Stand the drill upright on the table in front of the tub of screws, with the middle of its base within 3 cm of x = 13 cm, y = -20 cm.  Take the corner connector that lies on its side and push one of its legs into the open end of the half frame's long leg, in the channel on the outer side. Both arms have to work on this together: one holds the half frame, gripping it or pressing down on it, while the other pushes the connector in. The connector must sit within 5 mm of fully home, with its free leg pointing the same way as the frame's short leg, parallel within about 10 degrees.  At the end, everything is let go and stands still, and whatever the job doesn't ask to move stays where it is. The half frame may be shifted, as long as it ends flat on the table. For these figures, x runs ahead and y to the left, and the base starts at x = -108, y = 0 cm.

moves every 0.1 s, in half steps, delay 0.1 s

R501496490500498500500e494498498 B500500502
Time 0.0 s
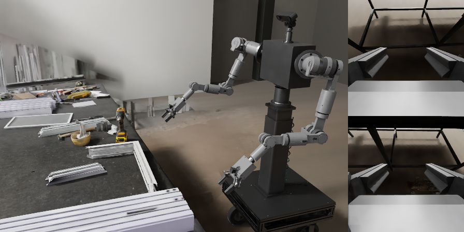C519 R483718822430567477467498595076e614672869 L564734609429568480472499596076e700675645 E500536

R498484460499490497500e476494495 L498504508
R501470421498480493500e454488486 L498504508
R506450387497472491500e434480478 L501502504
R519436364499462489500e418472473 L501502504
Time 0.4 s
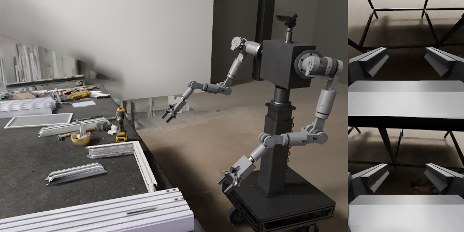C519 R486713805438571467454501589075e606670866 L564734609429568480472499596075e700675645 E500536

R533422353502454488500e407462469 L499502504
R548410358505448489500e397452466
R561400375509444490500e395440468
R573398399513442491500e395430468
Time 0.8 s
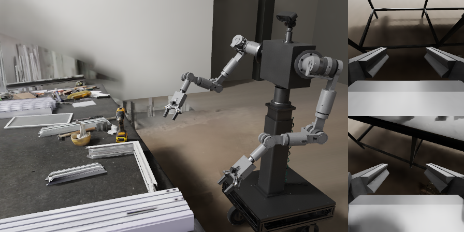C519 R496698778458577451426503568075e589662859 L564734609429568480472499596075e700675645 E500536

R579396428518440495500e399422469
R581398460522442496500e404414471
R576402492522446496500e413410475
R566408516524450497500e424410481
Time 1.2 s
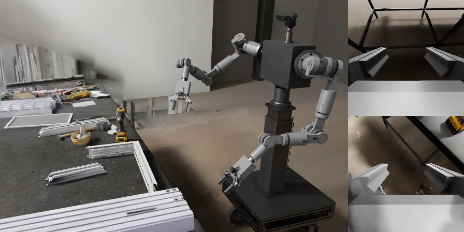C519 R515678764485586451404499528075e568646853 L564734609429568480472499596075e700675645 E500536

R557414532524456497500e434412484
R546424541521462498500e447420490
R533438544517470499500e459434496
R520452537513480500500e473452498
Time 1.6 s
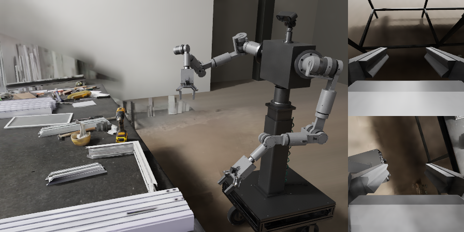C519 R528660772503594466400500492075e555628849 L564734609429568480472499596075e700674645 E500536

R509470524508490500500e484470499
R501486509e493486502
R498496501
R498498501
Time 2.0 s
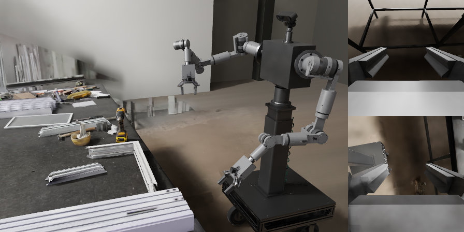C519 R530657775504595470401500487075e552623849 L564734609429568480472499596075e700674645 E500536

R498496501
R496496501
R496498501
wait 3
L499498504e498500499
L492496512500504500500e492500500
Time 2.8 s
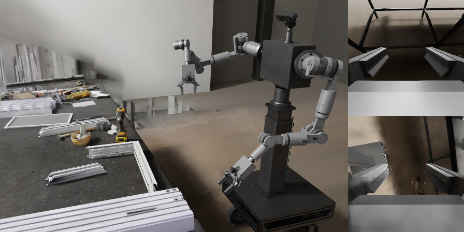C519 R530656775504595470401500487075e552623849 L564734609429568481472499596075e699674645 E500536

L480492525499510498500e484500499
L470486537499514498500e471498498
L464480550499520498500e467498498
L458476562499524498500e459496498
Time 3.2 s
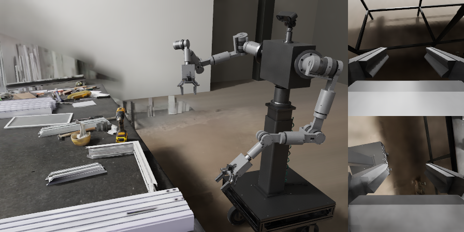C519 R530656775504595470401500487075e552623849 L558732617429569488484501599075e694674644 E500536

L450468575499528498500e451494495
L446462586497534497500e445492496
L447454597496538499500e440490496
L448444607496542501500e438488498
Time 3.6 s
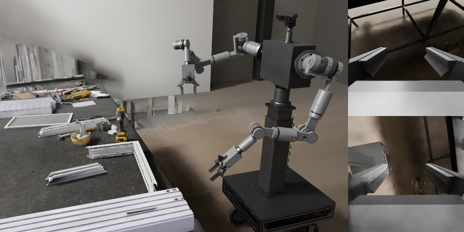C519 R530656775504595470401500487075e552623849 L549726633429571502506503600075e685673644 E500536

L451436617493548502500e432484498
L458430623492552504500e430480497
L467422628492556506500e428476497
L475414630489560509500e425472498
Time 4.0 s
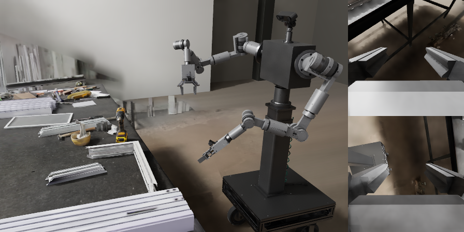C519 R530656775504595470401500487075e552623849 L539712659433570524543510590075e671670643 E500536

L487410630488562511500e427470498
L500406628488564513500e429466499
L510404622488566517500e431462500
L520402617487568521500e433460500
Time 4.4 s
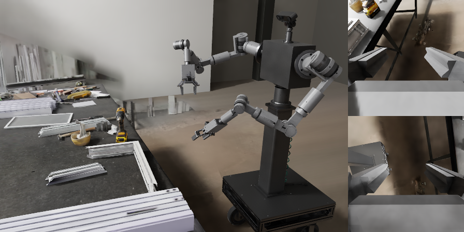C519 R530656775504595470401500487075e552623849 L538690691447568551582526551075e654662643 E500536

L534404607487568521500e435458501
L545408598487566523500e439456502
L551414587486564525500e444456499
L557420574488562526500e448454501
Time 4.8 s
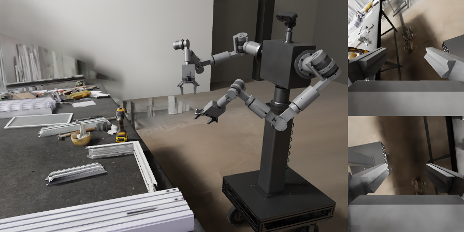C519 R530656775504595470401500487075e552623849 L548671713465566566589546501075e641653643 E500536

L559426560489560524500e451456502
L560434550489556522500e455456503
L558440541491552522500e461460503
L555450532492546520500e468464501
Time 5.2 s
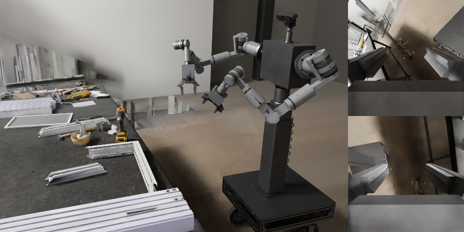C519 R530656775504595470401500487075e552623849 L560658724482567572574558464075e632645644 E500536

L548458521492540519500e473466500
L541466515495534515500e477472501
L532474510496528511500e482476503
L524482505495520509500e487482502
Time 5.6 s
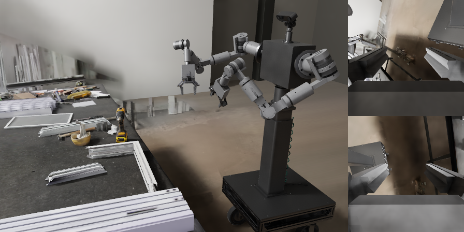C519 R530656775504595470401500487075e552623849 L571649729495569572549564441075e626638644 E500536

L513488504499510504500e492490500
L504496501e498496499
hold
hold
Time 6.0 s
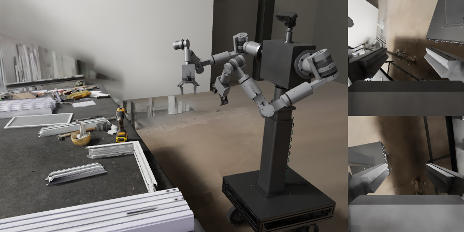C519 R530656775504595470401500487075e552623849 L572648729497570571545565439075e625637644 E500536

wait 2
B505501500
B510502500
B515502500
B518503500
B520503500
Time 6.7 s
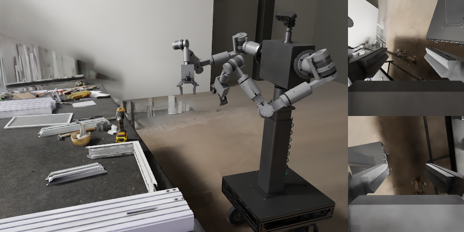C519 R527656774504595470401500487075e550623848 L570648728497570571545565439075e623637643 E500536

B520503500
B520503500
B520504500
B520504500
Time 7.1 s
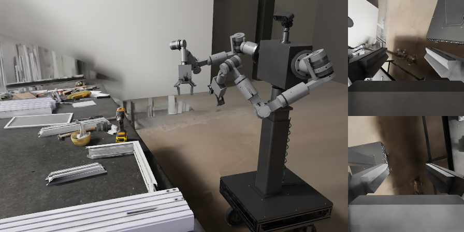C519 R523656772504595470401500487075e545623846 L565648726497570571545565439075e618637641 E500536

B520504500
B520504500
B520503500
B520503500
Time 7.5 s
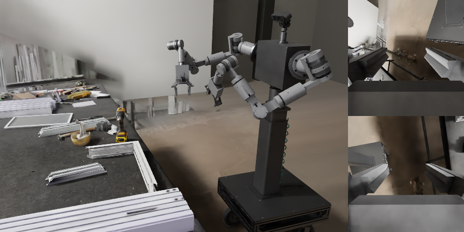C519 R519656770504595470401500487075e541623844 L561648724497570571545565439075e614637639 E500536

B520503500
B520504500
B520504500
B520504500
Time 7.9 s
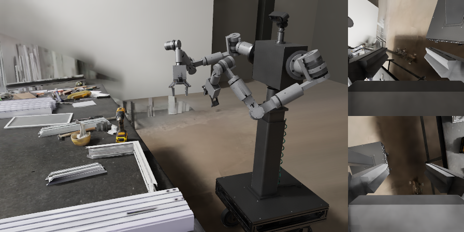C519 R514656768504595470401500487075e536623842 L556648722497570571545565439075e609637637 E500536

B520503500
B520503500
B520503500
B520504500
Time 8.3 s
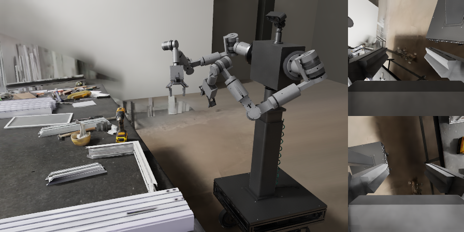C519 R510656766504595470401500487075e532623840 L552648720497570571545565439075e605637635 E500536

B520504500
B520504500
B520504500
B520503500
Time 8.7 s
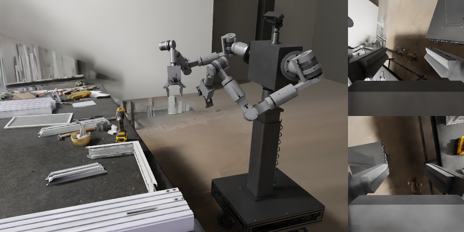C519 R505656764504595470401500487075e528623838 L548648718497570571545565439075e600637633 E500536

B520503500
B520503500
B520504500
B520504500
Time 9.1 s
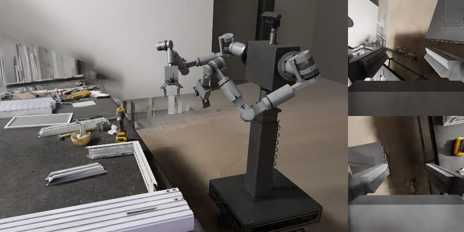C519 R501656762504595470401500487075e523623836 L543648716497570571545565439075e596637631 E500536

B520504500
B520504500
B520503500
B520503500
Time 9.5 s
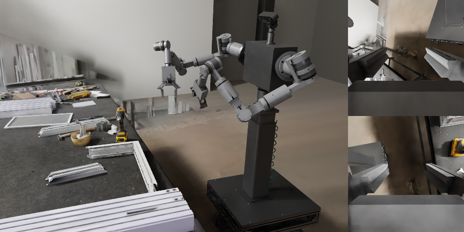C519 R496656760504595470401500487075e519623834 L539648714497570571545565439075e591637629 E500536

B520503500
B520504500
B520504500
B520504500
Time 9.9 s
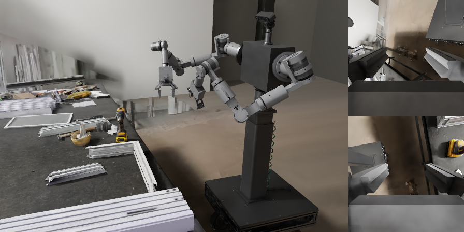C519 R491656758504595470401500487075e514623831 L534648711497570571545565439075e586637626 E500536

B520504500
B520503500
B519503500
B519503500
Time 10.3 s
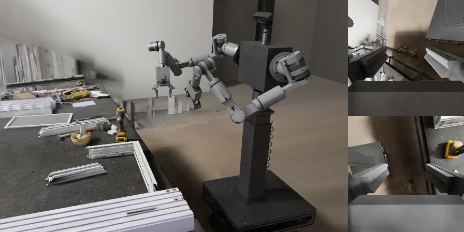C519 R486656756504595470401500487075e509623829 L529648709497570571545565439075e582637624 E500536

B520504500
B520504500
B520504500
B520504500
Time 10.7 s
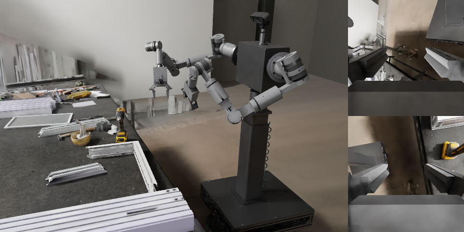C519 R482656754504595470401500487075e505623827 L525648707497570571545565439075e577637622 E500536

B520503500
B520503500
B520503500
B520504500
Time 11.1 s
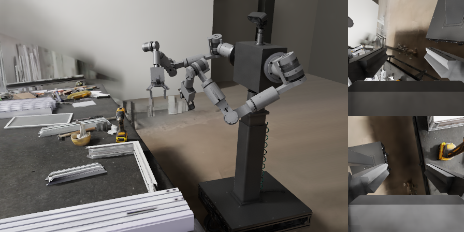C519 R477656752504595470401500487075e500623825 L520648705497570571545565439075e573637620 E500536

B520504500
B520504500
B520503500
B520503500
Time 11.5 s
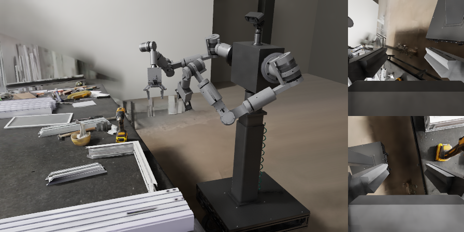C519 R473656750504595470401500487075e496623823 L516648703497570571545565439075e569637618 E500536

B520503500
B520504500
B520504500
B520504500
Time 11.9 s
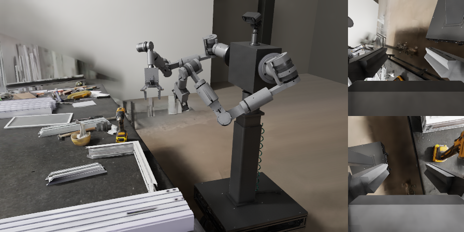C519 R468656747504595470401500487075e491623821 L511648701497570571545565439075e564637616 E500536

B520504500
B520503500
B520503500
B520503500
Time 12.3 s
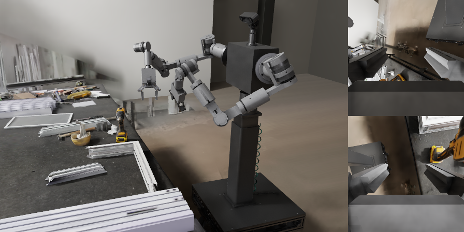C519 R464656745504595470401500487075e486623819 L506648699497570571545565439075e559637614 E500536

B520504500
B520504500
B520504500
B520504500
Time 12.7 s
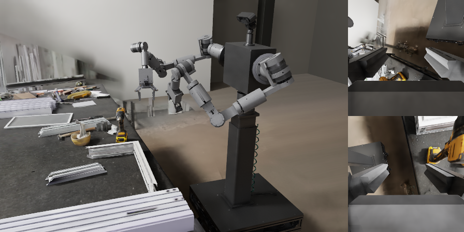C519 R459656743504595470401500487075e482623817 L502648697497570571545565439075e555637612 E500536

B520503500
B520503500
B520503500
B520504500
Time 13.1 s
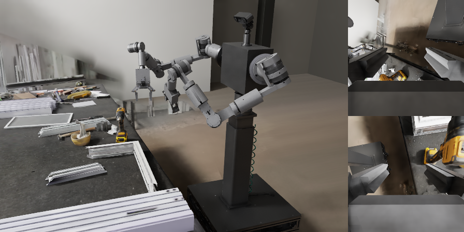C519 R455656741504595470401500487075e477623815 L497648695497570571545565439075e550637610 E500536

B520504500
B520504500
B520504500
B520503500
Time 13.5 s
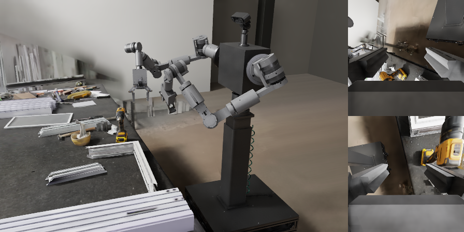C519 R450656739504595470401500487075e473623813 L493648693497570571545565439075e545637607 E500536

B520503500
B520503500
B520504500
B519504500
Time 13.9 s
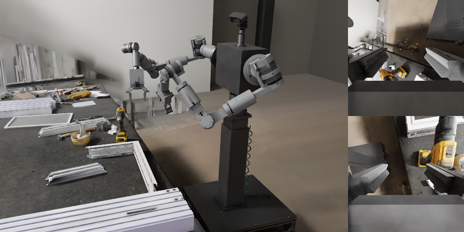C519 R446656737504595470401500487075e469623811 L489648691497570571545565439075e542637606 E500536

B519504500
B520503500
B520503500
B520503500
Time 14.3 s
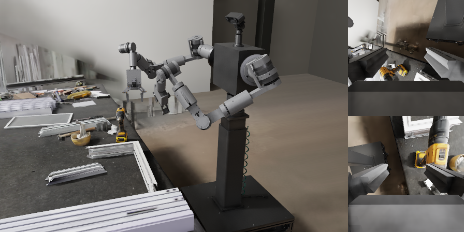C519 R442656735504595470401500487075e464623809 L484648689497570571545565439075e537637604 E500536

B520504500
B520504500
B520504500
B520504500
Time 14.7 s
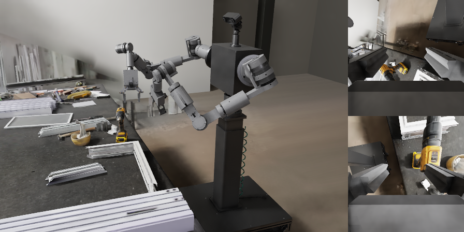C519 R437656733504595470401500487075e459623806 L479648686497570571545565439075e532637601 E500536

B520503500
B520503500
B520503500
B520504500
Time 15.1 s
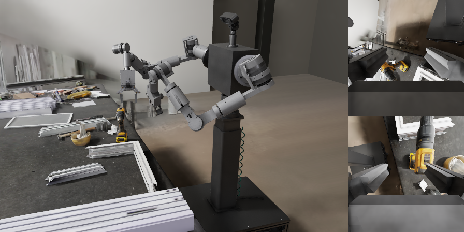C519 R433656731504595470401500487075e455623805 L475648685497570571545565439075e528637599 E500536

B520504500
B520504500
B520503500
B520503500
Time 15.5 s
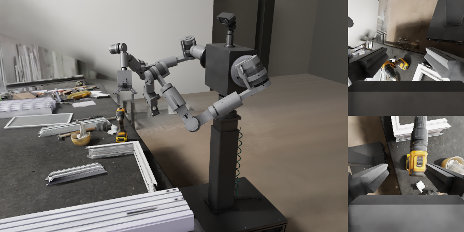C519 R428656728504595470401500487075e450623802 L470648682497570571545565439075e523637597 E500536

B520503500
B520504500
B520504500
B520504500
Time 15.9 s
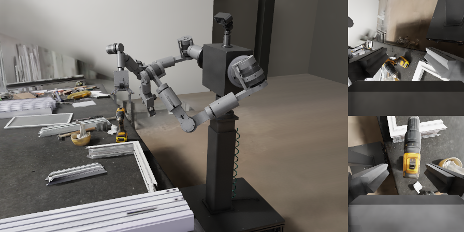C519 R424656727504595470401500487075e446623800 L466648680497570571545565439075e519637595 E500536

B520504500
B515503500
B510502500
B505501500
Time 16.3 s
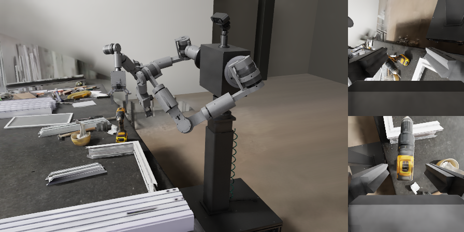C519 R419656725504595470401500487075e442623798 L462648678497570571545565439075e515637593 E500536

hold
hold
hold
R504508495
R508518488500504500500
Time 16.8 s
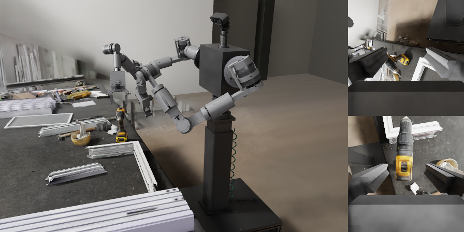C519 R419656724504595470401500487075e442624798 L462648678497570571545565439075e514637593 E500536

R508520488
R505522489
R505524489500502500500e520526483
R505526491e520528481
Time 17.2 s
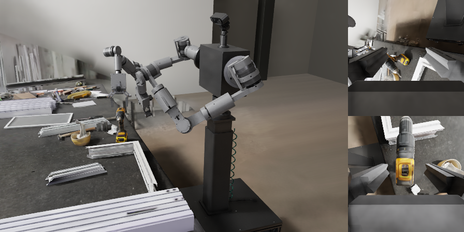C519 R420661722503595470401499490075e444627797 L462648678497570571545565439075e514637593 E500536

R505526489
R503526490501502498500
R503526490
R502516492
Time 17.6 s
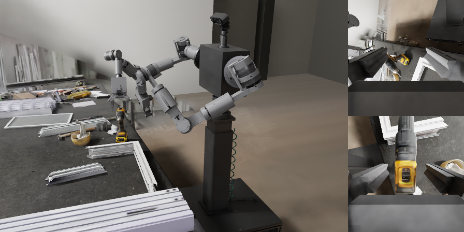C519 R421666720503595470400500491075e446631795 L462648678497570571545565439075e514637593 E500536

R502514494e514516490
R502520494e518520489
R502522492
R502516494
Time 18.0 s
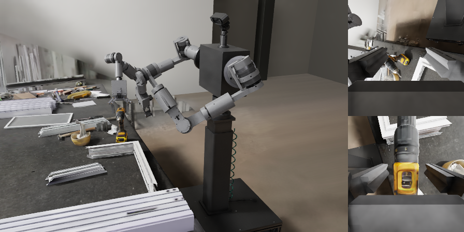C519 R421671718503595470400501491075e449633794 L462648678497570571545565439075e514637593 E500536

R501508498500500500460
R500502500500500500460
R500500500500500500460
R500500500499500502460
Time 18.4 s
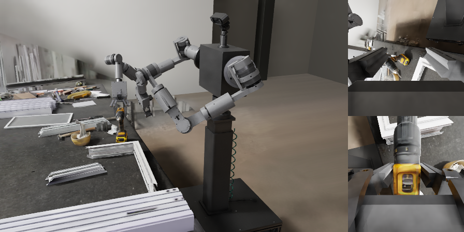C519 R421671718503595470400501491050e449634794 L462648678497570571545565439075e514637593 E500536

R500500500500500500460
R498500499500500500460
R498488499
R500476500
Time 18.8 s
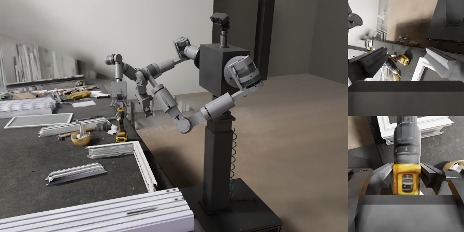C519 R421671718503595470400500491050e449634793 L462648678497570571545565439075e514637593 E500536

R500474500
R501470498e501492482
R501470498e503492478
R501472498
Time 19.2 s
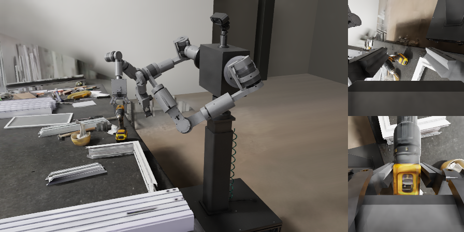C519 R421666719503596471400501491050e449632791 L462648678497570571545565439075e514637593 E500536

R501482498
R501494498
hold
hold
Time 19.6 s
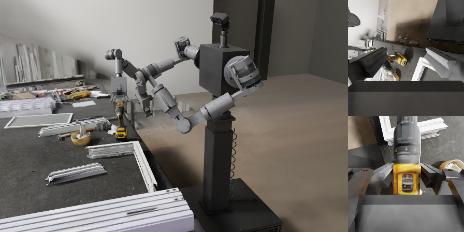C519 R421664719503596471400500491050e448630789 L462648678497570571545565439075e514637593 E500536

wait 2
R492500498e498496499
R473500492e490484499
R450500487500498500490e482468497
R433500488e476458497
R421500490e474450496
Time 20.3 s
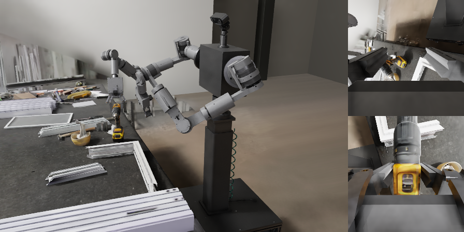C519 R412665716504596471401501490050e446625788 L462648678497570571545565439075e514636593 E500536

R418502496e474448496
R422500503e478452497
R439496506e475460505 Le493502502
R465496504500504500490e469478518 Le487512502
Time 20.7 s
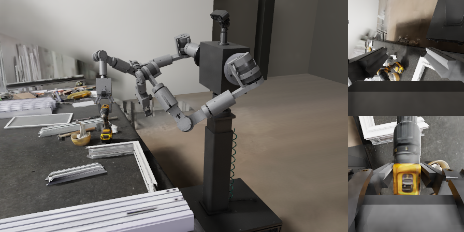C519 R397666717503596471401501490050e444616787 L461647678497570571545565439075e516634593 E500536

R489496501e467500525 L502504501e480522496
R500496500e471518514 L502512501e473534494
Re474530504 L500518500e470548501
Re475534501 L500518500e468550503
